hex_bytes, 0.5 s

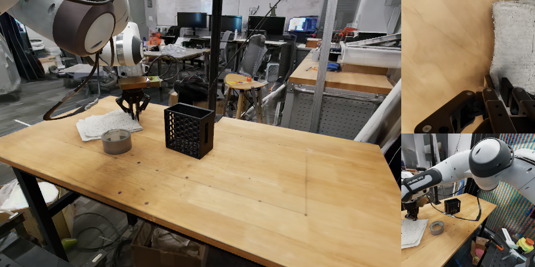R -252 375 867, -1 100 -1, -89 -2 -45, 15. Camera 393, 1 45 89, 100 -2 0

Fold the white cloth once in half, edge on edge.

80C80D6AD97F8047FFFFF
